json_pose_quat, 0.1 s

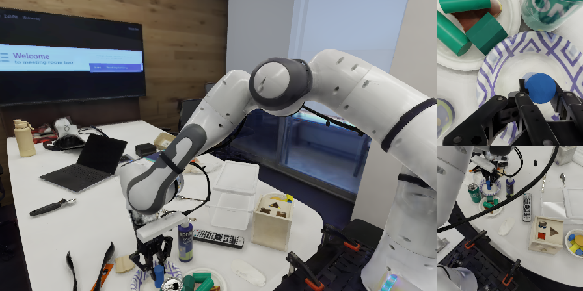R 497 342 63, -34 -2 -94, -6 100 0, 28. Camera -31 578 669, 71 -62 -33, -65 -76 3
{"arm": {"position": [0.497, 0.342, 0.063], "rotation": [0.173, 0.032, -0.984, 0.003], "gripper": 0.028}}

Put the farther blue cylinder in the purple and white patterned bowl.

{"arm": {"position": [0.501, 0.344, 0.049], "rotation": [0.165, 0.033, -0.986, 0.003], "gripper": 0.000}}
